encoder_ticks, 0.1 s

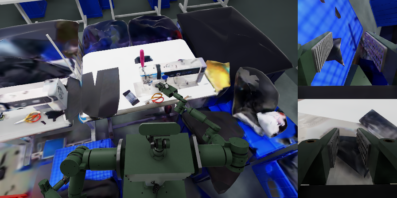R joints 142 -89 27 54 10 -20 -141, 739 -76 23, 78 50 -37, 54 -84 0, 26. L joints -41 -77 44 -76 -112 71 38, 124 593 -246, 73 -37 -58, 43 -41 81, 48. Camera -188 42 1182, 55 -1 -83, -3 -100 -1
3660,1036,2350,2659,2156,1818,439,26,1586,1175,2548,1179,779,2852,2481,48

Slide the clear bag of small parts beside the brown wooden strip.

3655,1048,2350,2676,2158,1813,438,26,1586,1175,2548,1179,779,2852,2481,50
